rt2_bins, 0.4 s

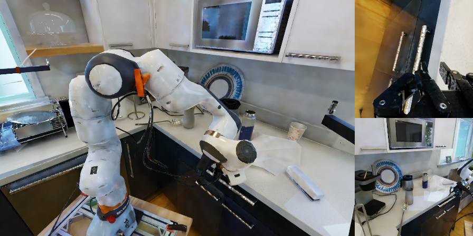R 314 -367 28, 55 26 -80, 84 -20 51, 28. Camera -317 -402 626, 82 32 -47, 36 -93 0

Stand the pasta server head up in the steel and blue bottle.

0 149 153 148 124 138 137 174
